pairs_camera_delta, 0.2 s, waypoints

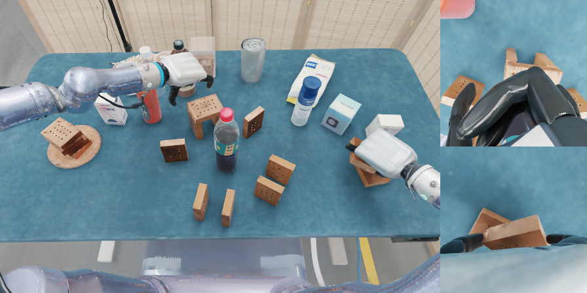R 370 35 713, 7 32 94, -69 -66 28, 74, tips -14 85 127, -23 147 140, -27 79 86, -39 82 70, -56 79 65. L -81 -142 760, 6 54 84, 85 -47 24, 96, tips 13 76 133, 26 159 138, 30 80 88, 41 82 68, 57 79 64. Camera 712, -2 -54 -84

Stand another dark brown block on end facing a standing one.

R: position x=-13 y=-13 z=-2 rotation rx=-3.5 ry=-1.1 rz=+8.5 grip=-45 index index_x=+0 index_y=+0 index_z=+0 | L: position x=-24 y=-6 z=-3 rotation rx=-0.5 ry=-1.6 rz=-4.3 grip=+5 thumb thumb_x=+0 thumb_y=+0 thumb_z=+0 index index_x=+0 index_y=+0 index_z=+0
